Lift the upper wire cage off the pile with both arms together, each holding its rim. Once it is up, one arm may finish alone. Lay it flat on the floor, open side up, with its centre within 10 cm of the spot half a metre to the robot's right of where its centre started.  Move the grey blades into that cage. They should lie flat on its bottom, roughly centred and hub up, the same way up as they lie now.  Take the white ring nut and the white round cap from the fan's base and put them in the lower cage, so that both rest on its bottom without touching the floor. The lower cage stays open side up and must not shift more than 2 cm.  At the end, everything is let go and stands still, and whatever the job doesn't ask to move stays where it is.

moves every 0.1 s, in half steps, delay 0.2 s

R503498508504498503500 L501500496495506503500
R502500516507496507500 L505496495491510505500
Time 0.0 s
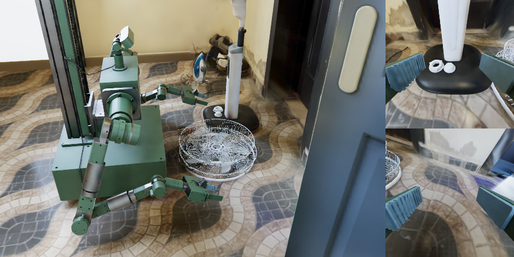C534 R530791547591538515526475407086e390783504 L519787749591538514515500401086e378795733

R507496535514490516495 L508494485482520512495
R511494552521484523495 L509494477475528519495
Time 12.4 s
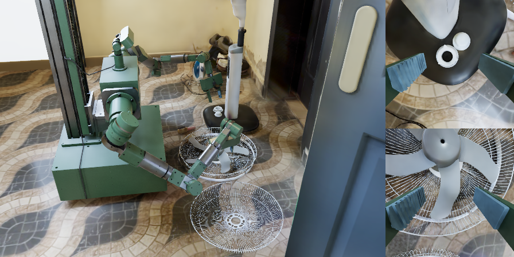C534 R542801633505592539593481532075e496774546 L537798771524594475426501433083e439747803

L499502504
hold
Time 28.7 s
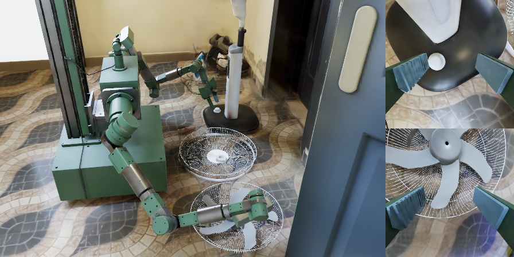C534 R561793508505592538590480538074e481757475 L535799757538592486459503409074e436774779

L503512519500502502500
L505524533501504506500
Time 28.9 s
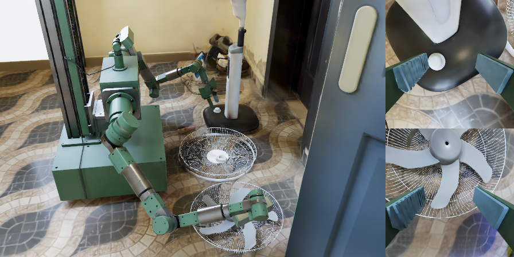C534 R561793508505592538590480538074e481757475 L535799757538592486459503409074e436774780

L509534546501506510500
L514542542501504508500
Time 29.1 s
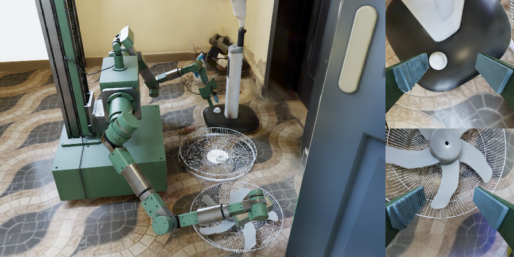C534 R561793508505592538590480538074e481757475 L535802760536592486458502409074e436773781

L515546533501502506500
L514546514
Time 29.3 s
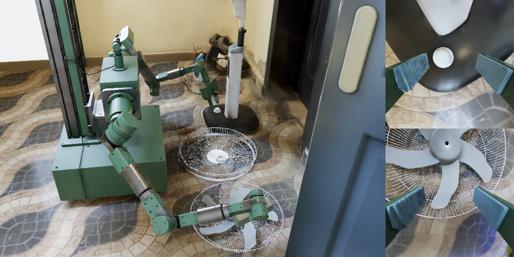C534 R561793508505592538590480538074e481757475 L536806765532593485456501410074e437772782

L514540500
L508528497
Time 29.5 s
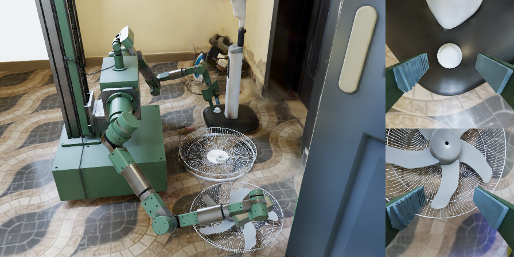C534 R561793508505592538590480538074e481757475 L538811768530594485455501410074e438772782

L507518497
L502508498500500500460
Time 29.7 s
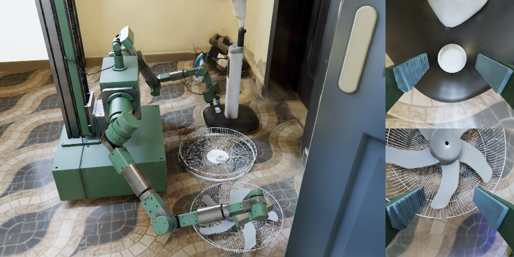C534 R561793508505592538590480538074e481757475 L539814768530594485455501411074e438772781

L500502500500500500460
L500500500500500500460
